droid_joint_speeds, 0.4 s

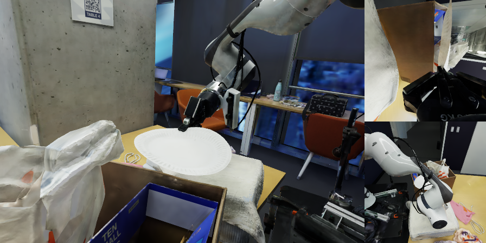R joints -4 41 -22 -96 72 83 -55, 615 4 323, 4 93 -36, -5 36 93, 3. Camera 331 500 532, 48 -82 -31, -85 -52 6

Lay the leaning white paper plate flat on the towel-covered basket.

[-0.17, 0.05, -0.03, 0.04, 0.02, -0.03, 0.02, 1.00]
